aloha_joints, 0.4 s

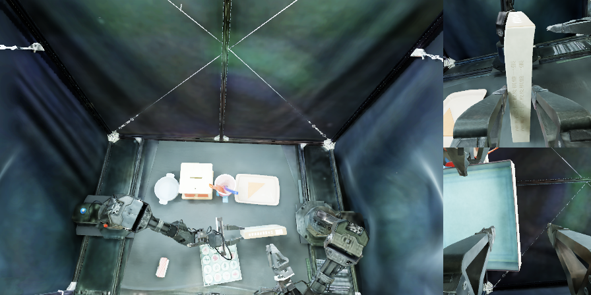R joints 63 17 27 -65 116 52, -131 -205 210, 87 49 3, -2 -2 100, 61. L joints -16 29 24 -30 -58 30, -71 -108 136, 14 -99 0, -97 -14 -22, 25. Camera -209 -6 1229, 44 0 -90, 3 -100 2
[-0.284, 0.501, 0.424, -0.518, -1.011, 0.516, 0.41, 1.094, 0.290, 0.475, -1.142, 2.025, 0.900, 0.99]

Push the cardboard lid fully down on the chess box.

[-0.355, 0.385, 0.598, -0.558, -1.062, 0.644, 0.23, 1.133, 0.224, 0.427, -1.050, 1.920, 0.952, 0.99]
